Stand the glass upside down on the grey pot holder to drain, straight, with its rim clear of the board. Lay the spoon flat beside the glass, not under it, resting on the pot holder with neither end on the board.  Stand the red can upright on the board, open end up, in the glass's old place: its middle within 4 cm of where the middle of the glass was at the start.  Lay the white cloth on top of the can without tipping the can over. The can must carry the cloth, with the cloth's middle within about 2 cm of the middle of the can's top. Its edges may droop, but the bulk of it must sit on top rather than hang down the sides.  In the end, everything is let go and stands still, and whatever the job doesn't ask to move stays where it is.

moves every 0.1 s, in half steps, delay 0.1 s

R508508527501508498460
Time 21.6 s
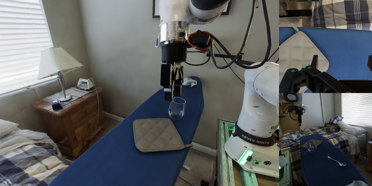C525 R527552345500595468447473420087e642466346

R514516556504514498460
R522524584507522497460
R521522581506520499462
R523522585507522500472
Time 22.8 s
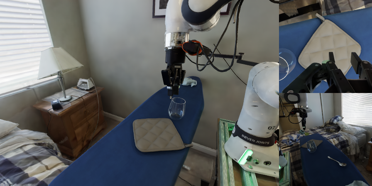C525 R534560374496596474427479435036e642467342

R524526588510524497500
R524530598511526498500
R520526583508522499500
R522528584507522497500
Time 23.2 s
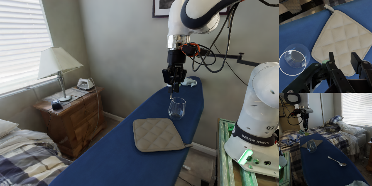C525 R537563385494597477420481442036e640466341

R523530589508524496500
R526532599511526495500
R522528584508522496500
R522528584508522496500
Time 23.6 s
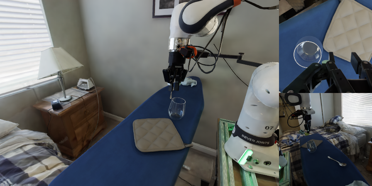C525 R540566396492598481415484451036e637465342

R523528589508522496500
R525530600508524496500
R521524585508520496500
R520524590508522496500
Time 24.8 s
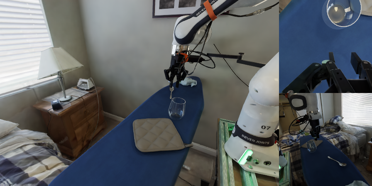C525 R549576430491599491403489479036e622461352

R523526597507524493500
R526526606509526494500
R523522589507520493500
R523524592506520495500
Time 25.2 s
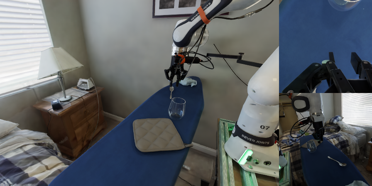C525 R552580441491599494401491489036e617460358

R523526597507522493500
R524528605509524494500
R523524589506520495500
R523528592506522495500
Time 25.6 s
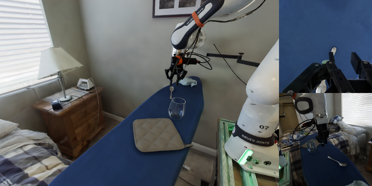C525 R555583453492600497400492499036e612460365

R522528594507524493500
R524528595509524494500
R522526584507520493500
R518532569506518495500
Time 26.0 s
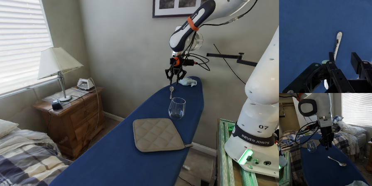C525 R557586464493600500401493509036e608461372

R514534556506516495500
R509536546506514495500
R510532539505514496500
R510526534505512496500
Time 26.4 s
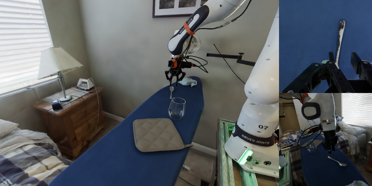C525 R558591470495600502402495517036e604463378

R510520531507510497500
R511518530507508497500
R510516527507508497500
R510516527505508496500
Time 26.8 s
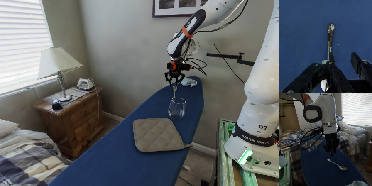C525 R559594472496600503402495521036e602464380

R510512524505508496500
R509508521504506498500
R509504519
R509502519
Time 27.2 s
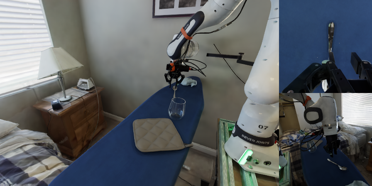C525 R559596473496600504403495523036e601465382

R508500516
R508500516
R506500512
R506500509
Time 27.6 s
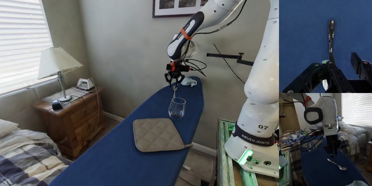C525 R560596475496600505403495524036e601465382

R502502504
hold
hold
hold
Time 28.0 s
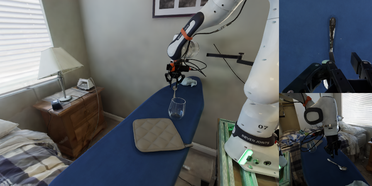C525 R560597475497600505403496524036e601465383

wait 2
R511508505
R522518511500504500500
R533528516
R538534519500506500500
R528528512
R515518506
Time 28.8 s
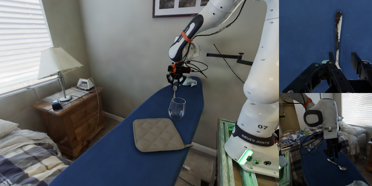C525 R565600478498600506404496528036e600466385

R504508501
R498512499
R497520500
R496526499
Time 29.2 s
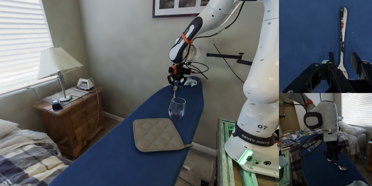C525 R566602479498600506404497528036e600467387

R497524498
R497524498
R495520497
R495520497
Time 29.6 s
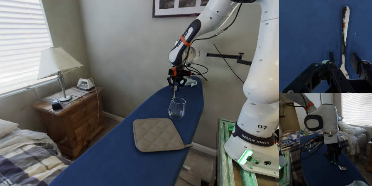C525 R566605479499600506404497528036e598468389

R492522497
R492522497
R493516495498498503464
R493510495498498503464
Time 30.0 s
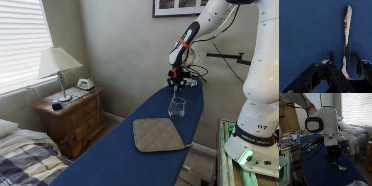C525 R566608479499600506404497528034e597468390

R492504497497498505467
R491500499498498506478
R491500499498498506487
R492500497499498504494
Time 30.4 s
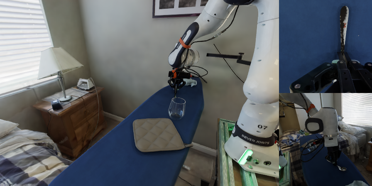C525 R566609479498600506404497528006e597469391

R495502497499500502494
R497502498500500500494
hold
hold
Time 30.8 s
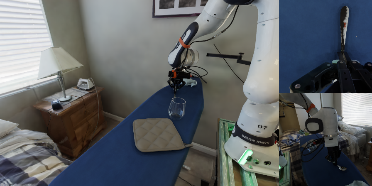C525 R565608479497600506404496527006e597468390

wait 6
R496458495500502500494
R489414492500504500494
R460386484500508500494
R434366473498510499494
R419386455498510499494
R418414442498510499494
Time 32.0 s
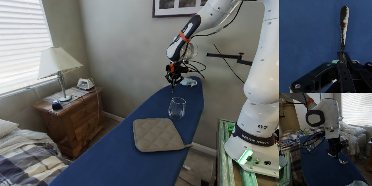C525 R559597478496600506405494530006e599466385

R427442437498510496494
R437464429499510494494
R444474424499510494494
R447478419499510494494
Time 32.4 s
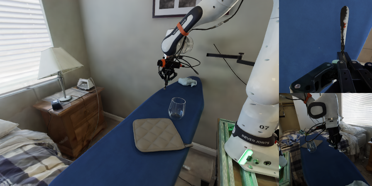C525 R545589471495600506406493534006e600464379

R467480433499508494494
R470478432501508496494
R469476429501508496494
R460476421501508496494
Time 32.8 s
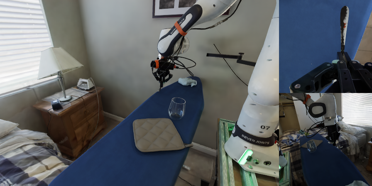C525 R536589462495600505408494538006e600463377

R470478432501506496494
R471478426501506496494
R474480423501508496494
R472480414501510496494
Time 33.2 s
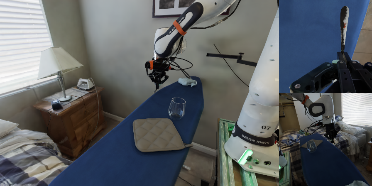C525 R528588453495600505409493541006e600463374

R485480431501508496494
R492482424501506496494
R502486418501508496494
R503488405501508496494
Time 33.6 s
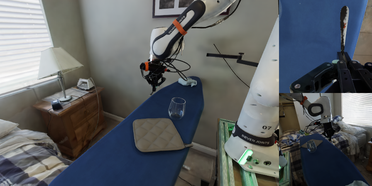C525 R522588443495600504410494544006e600462371

R506486421503506495494
R507486417503506495494
R509486414504508498494
R508488405504510498494
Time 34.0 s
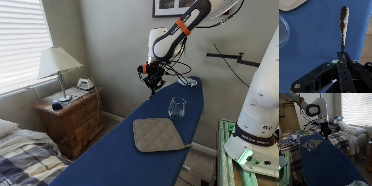C525 R520588431496600504411495546006e602461367

R511488422504508498494
R509488418504508498494
R507490417504508501494
R505492406504508501494
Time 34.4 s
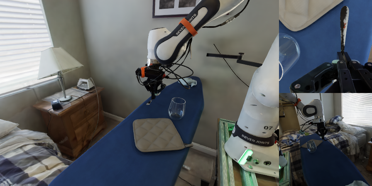C525 R519588419497600504413496549006e605461362

R505492423504508501494
R504492417503508502494
R503492416503510502494
R502494406502510504494
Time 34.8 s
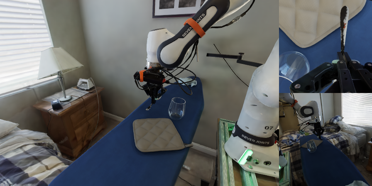C525 R518589407498600505414496551006e608460358

R504494422500508503494
R510498419500510503494
R516502418500510503494
R520508409500512503494
